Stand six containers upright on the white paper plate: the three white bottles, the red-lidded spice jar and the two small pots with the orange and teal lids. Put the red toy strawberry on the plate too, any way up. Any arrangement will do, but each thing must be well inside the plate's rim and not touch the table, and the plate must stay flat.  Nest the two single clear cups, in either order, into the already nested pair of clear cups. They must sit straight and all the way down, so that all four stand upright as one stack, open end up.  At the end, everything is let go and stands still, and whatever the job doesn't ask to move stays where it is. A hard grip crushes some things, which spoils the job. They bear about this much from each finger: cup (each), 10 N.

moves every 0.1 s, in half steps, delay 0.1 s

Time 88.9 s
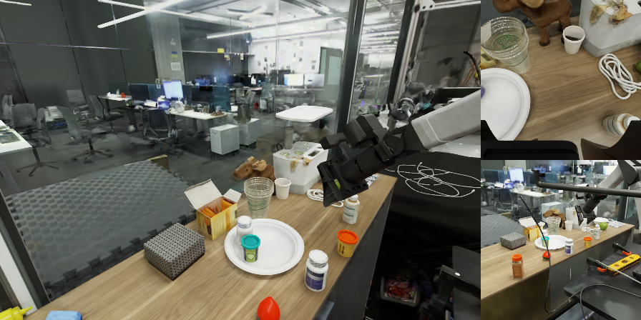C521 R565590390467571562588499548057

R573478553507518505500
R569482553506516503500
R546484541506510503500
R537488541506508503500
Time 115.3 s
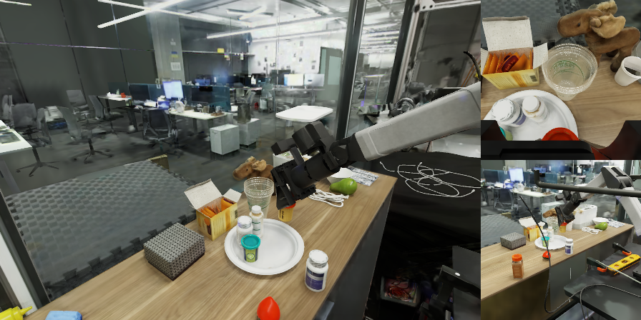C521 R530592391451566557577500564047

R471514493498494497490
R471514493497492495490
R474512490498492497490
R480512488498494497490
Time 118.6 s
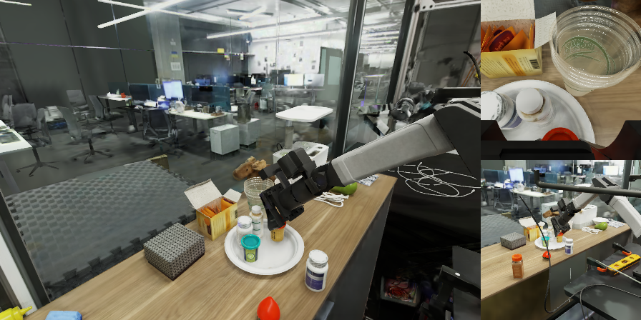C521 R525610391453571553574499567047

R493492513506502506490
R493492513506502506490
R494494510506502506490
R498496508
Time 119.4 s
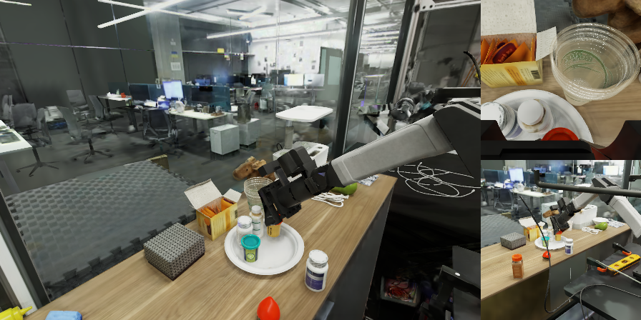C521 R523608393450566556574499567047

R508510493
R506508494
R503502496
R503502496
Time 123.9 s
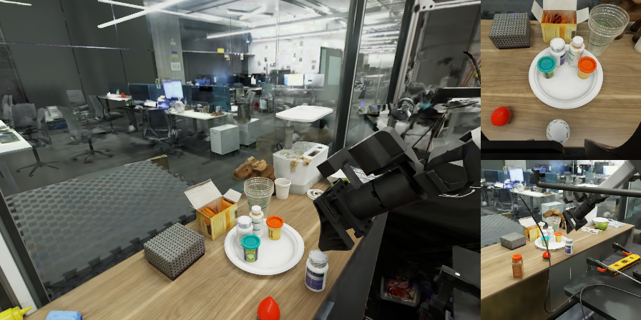C521 R546588348446569548566499575066

R488530502
R489530501
R493526499
R494522497
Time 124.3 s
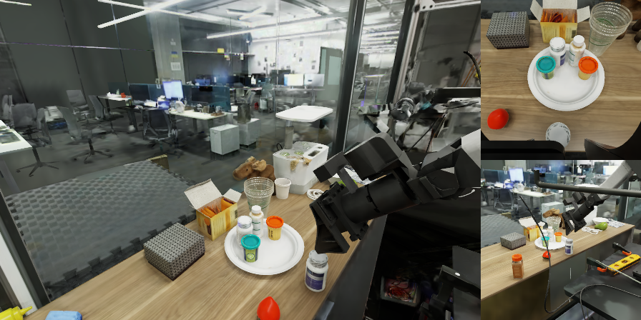C521 R545590349445569548566499575066

R495518496
R495518496
R497518495
R497520495
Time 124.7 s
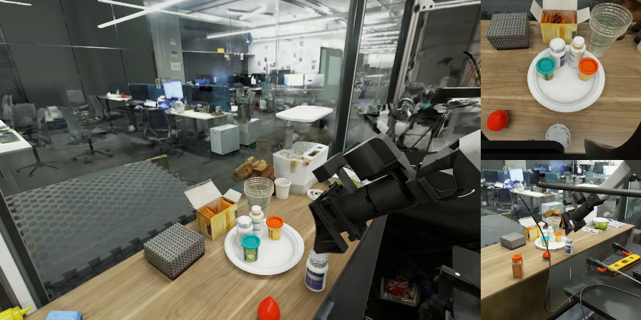C521 R544590350445568548566499575066

R499518494
R498510497
hold
R497496502
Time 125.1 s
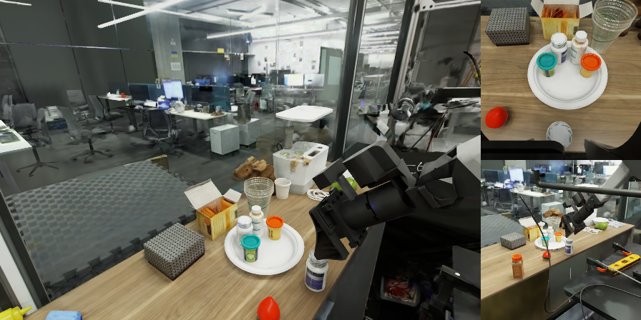C521 R544593349445568548565499576066

R498496501
hold
hold
hold
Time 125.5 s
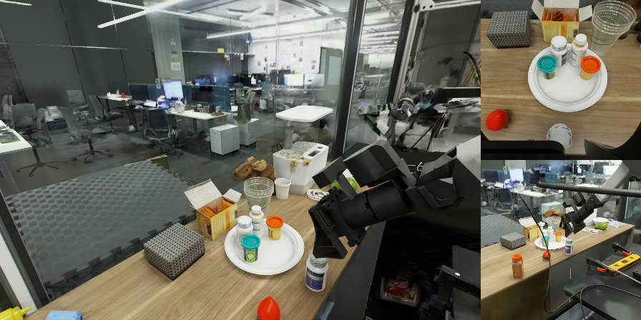C521 R544592349444567548565499576066

R498512501
R495522503
R492534507
R492538507
R492532507
R492524507
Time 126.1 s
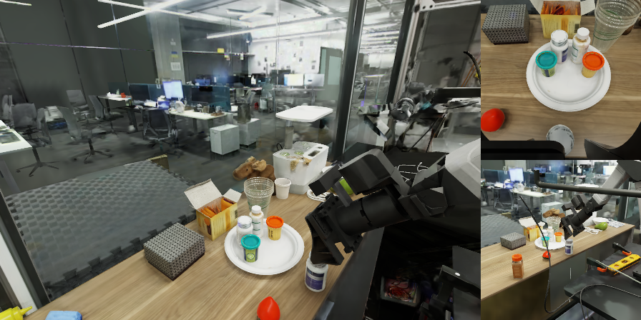C521 R543597350445568548565499576066

R491514508
R492512507
R492514507
R492516507
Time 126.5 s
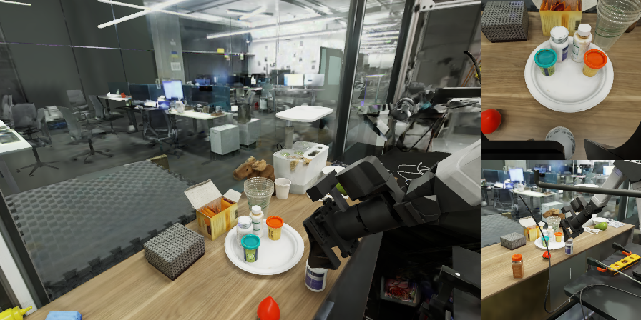C521 R542600350445568548565499576066

R494520506
R496512505
R496506505
R495500503
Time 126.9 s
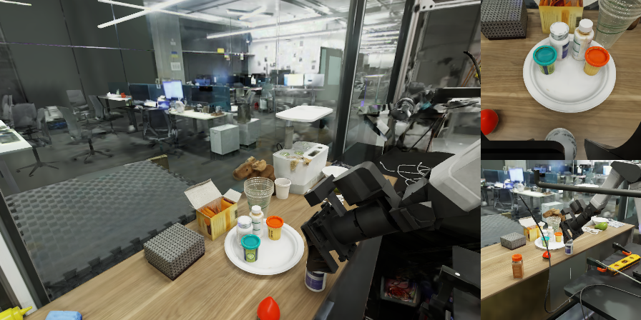C521 R542603351445568548565499576066

R497500502
hold
hold
hold
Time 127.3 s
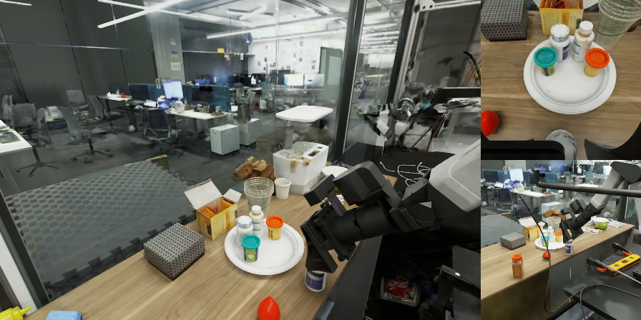C521 R541603351444568548565499576066

R499502503499500498460
R501500502499500498460
R499500503500500500460
R499498503500500500463
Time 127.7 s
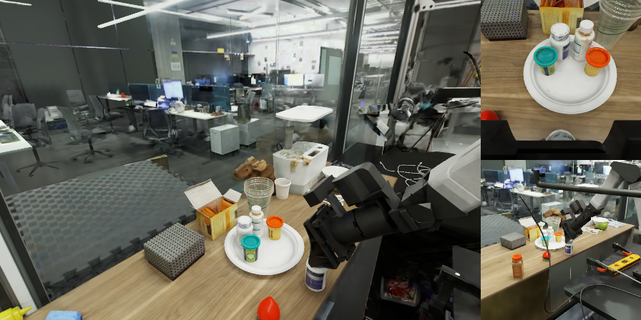C521 R541603351444568548565500576037

R499498503500500500463
R501498502500500500463
R507480496
R514462492
R519436489
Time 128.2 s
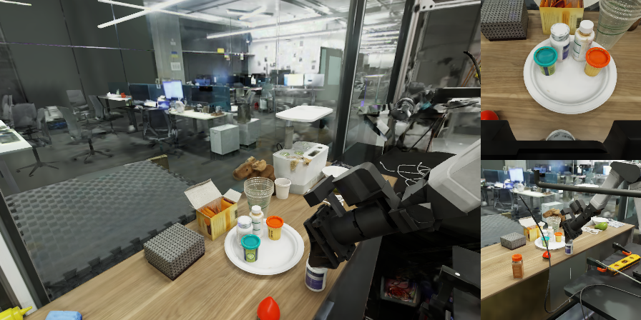C521 R541603351444568548565500576037

R526412485
R515394498501498502490
R504392511504496503490
R482412533503490501490
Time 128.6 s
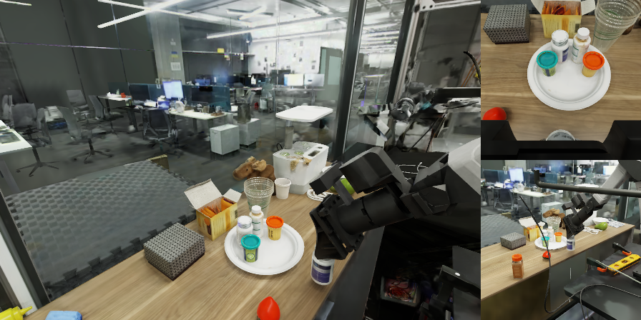C521 R543594349445569547565500576037

R467430548503486501490
R459450557501484502490
R458480560499484498490
R463506553494482494490
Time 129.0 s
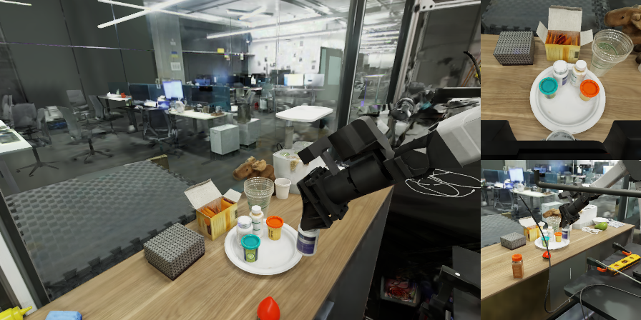C521 R535583358440565548562499579037

R463512548493480492490
R460504552497480495490
R458494556499482498490
R473490538499486498490
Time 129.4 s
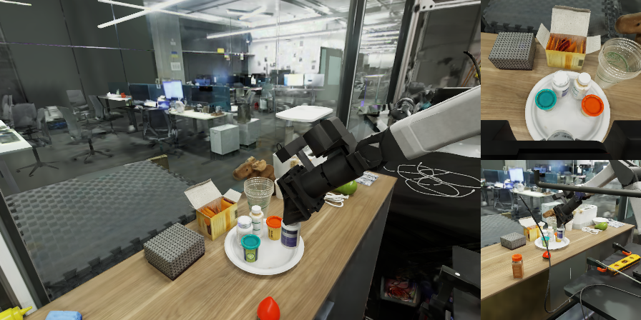C521 R527586367439567542556499583037

R477492533499486498490
R482496529498486497490
R479498532497488499490
R486500528497490499490
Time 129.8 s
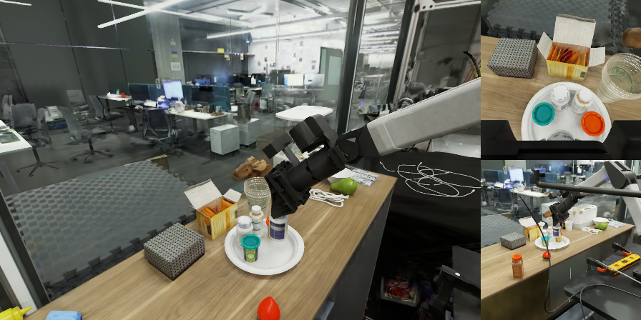C521 R521586372437567539551499586037

R495498524497492499490
R496496521499492498490
R496492521499492498490
R496492521499492498490
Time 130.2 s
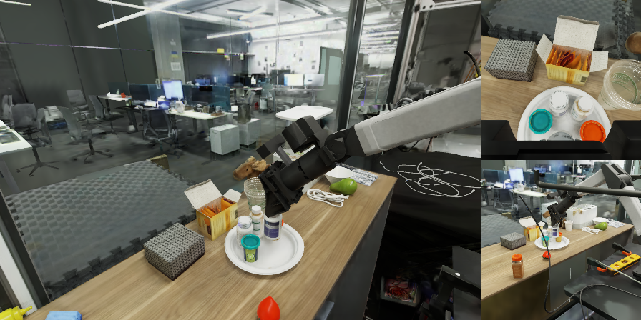C521 R518587375436567537549499587037

R497492520499494498490
R497494520499494498490
R500496516
R504496511
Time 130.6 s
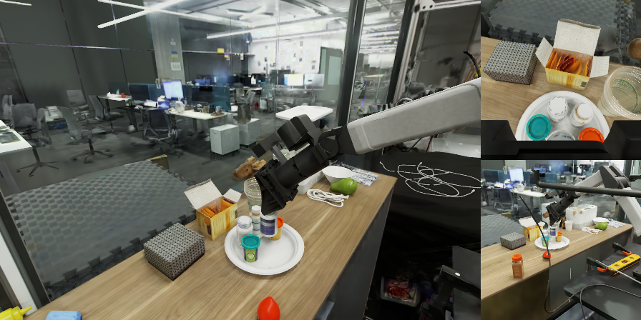C521 R516587378435568536547498588037

R509494509
R509492509
R508490509
R508490509
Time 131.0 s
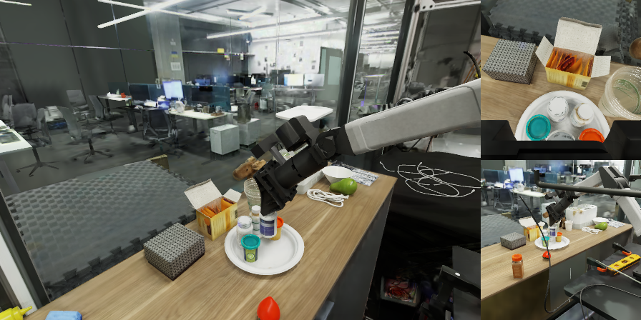C521 R516588378436568535546499589037

R508490509
R504494507
hold
R498500497
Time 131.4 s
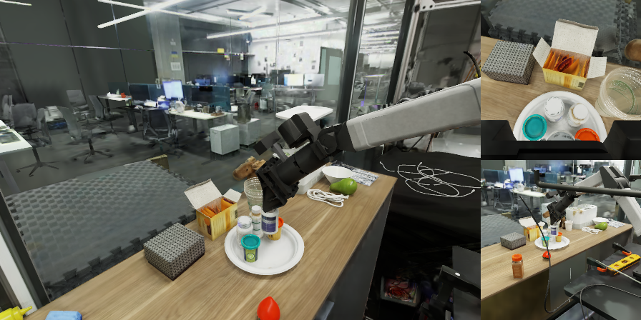C521 R517586379435568534546499589037

R497502495
R498502497
R498502497
R498502497
R498502497
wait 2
R497512499
R495522503
R490542506498500501490
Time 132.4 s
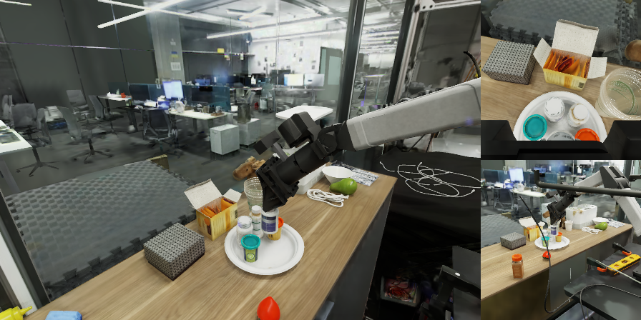C521 R517587379435568534546499589037

R487552510
R484542512
R481528515504498507490
R479512516508500509490
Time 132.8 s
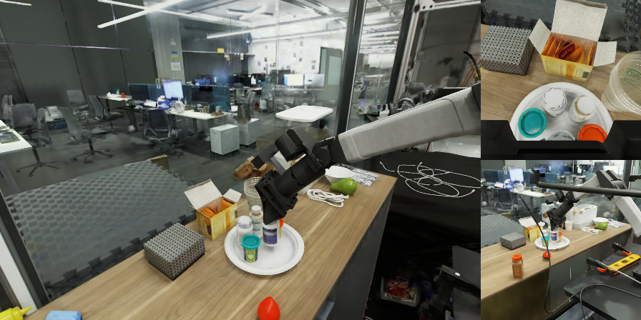C521 R518596379438572531545501589037

R479504519509500511490
R479502519510500510490
R482506517508500509490
R485510513507500508490
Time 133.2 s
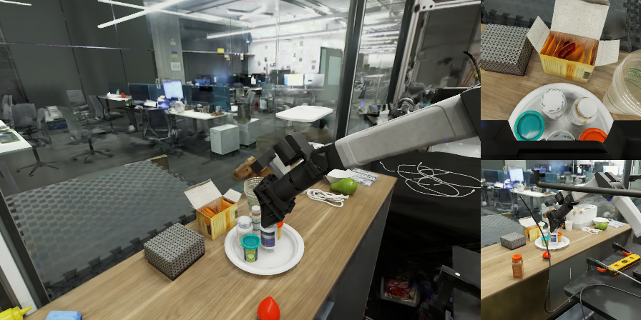C521 R516599380437571532545500589037

R486512512506500506490
R486510512506500506490
R486508512506500506490
R486500512507500508490
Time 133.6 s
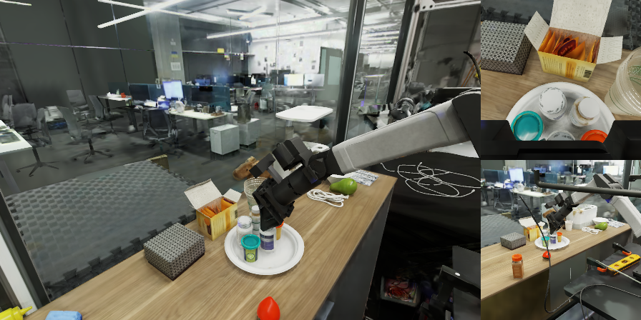C521 R516602380437571531545501589037

R486494512507500508490
R488494511507500508490
R490494510506500506490
R489494509506500506490
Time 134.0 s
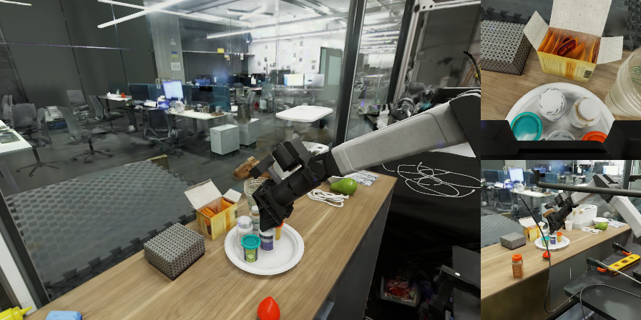C521 R516602381436570532545500589037

R489494509506500506490
R491496508505500504490
R496498505
hold
